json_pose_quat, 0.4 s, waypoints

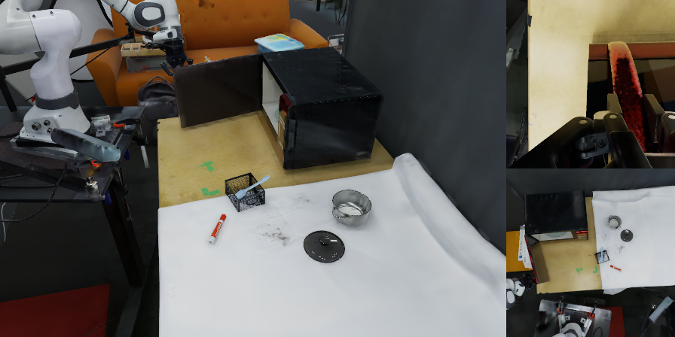R 331 358 197, 15 -33 -93, 91 42 0, 25. Camera 670 -1122 899, -2 79 -62, 100 2 0
{"arm": {"position": [0.331, 0.358, 0.197], "rotation": [0.157, 0.530, 0.827, -0.102], "gripper": 0.025}}

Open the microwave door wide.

{"arm": {"position": [0.333, 0.367, 0.200], "rotation": [0.161, 0.536, 0.822, -0.103], "gripper": 0.000}}
